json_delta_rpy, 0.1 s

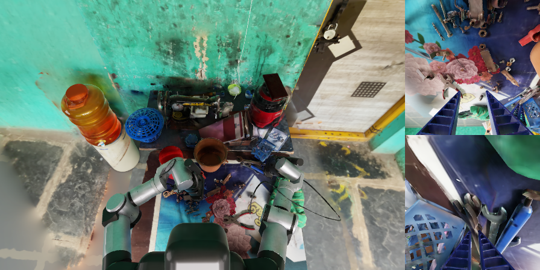R 571 -380 22, 47 14 -87, -83 42 -38, 12. L 373 -46 147, -2 -30 -95, 100 -8 1, 41. Camera 33 -45 1310, 50 1 -87, -1 -100 -1

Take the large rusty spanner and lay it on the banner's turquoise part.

{"right": {"grip": 0.00}}
